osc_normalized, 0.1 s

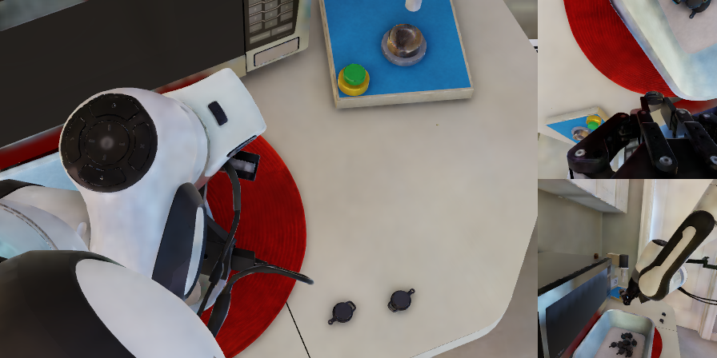R 628 8 130, 40 -27 -87, 55 83 -1, 22. Camera 162 90 954, 45 -14 -88, -31 -95 0

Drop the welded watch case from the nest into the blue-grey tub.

[-0.034, 0.081, -0.006, 0.005, 0.008, -0.022, 0.74]
